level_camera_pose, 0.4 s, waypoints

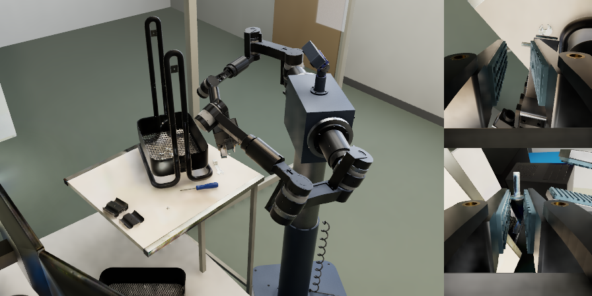R 8 1086 1549, 14 50 -85, 10 -87 -49, 11. L 31 1050 1528, 11 85 52, -96 22 -16, 20. Camera 1251, 0 56 83, 100 0 0
R502772637514550415510413451011 L508763632511585552404522484020

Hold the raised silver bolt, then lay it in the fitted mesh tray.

R498761650504558418500418442000 L508763632511585552404522484022
